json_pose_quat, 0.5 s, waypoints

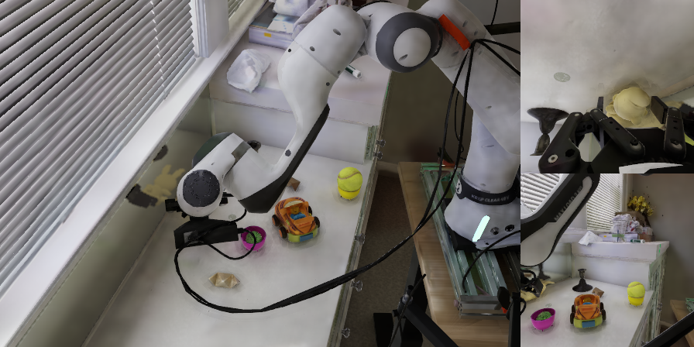R 684 31 30, 18 -65 -74, 97 25 1, 71. Camera 477 1007 959, 4 -77 -64, -100 -5 0
{"arm": {"position": [0.684, 0.031, 0.030], "rotation": [0.287, 0.572, 0.737, -0.216], "gripper": 0.071}}

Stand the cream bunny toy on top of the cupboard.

{"arm": {"position": [0.693, 0.029, 0.022], "rotation": [0.295, 0.569, 0.739, -0.207], "gripper": 0.007}}
